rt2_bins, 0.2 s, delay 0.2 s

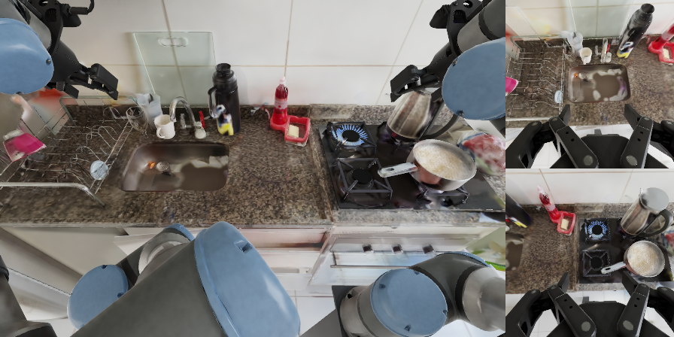R 374 -364 432, 47 0 -88, 0 -100 0, 88. L 377 366 435, 48 0 -88, -3 -100 -2, 88. Camera -112 -4 750, 65 1 -76, 1 -100 -1

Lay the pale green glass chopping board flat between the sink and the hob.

0 128 128 128 128 128 128 0 145 137 132 139 122 116 0
